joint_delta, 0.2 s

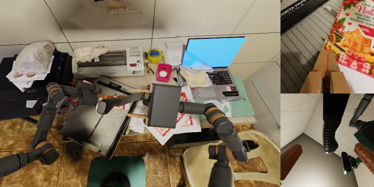R joints 149 -54 61 120 120 -40 -64, 316 -183 416, 2 98 20, -81 13 -57, 71. L joints -124 -112 121 -95 -17 94 25, 537 36 56, 24 -60 -77, -93 -36 -1, 0. Camera 137 -203 793, 49 -1 -87, -2 -100 0

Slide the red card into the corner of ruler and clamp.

R496499498505499502498501 L490494499521500490498500
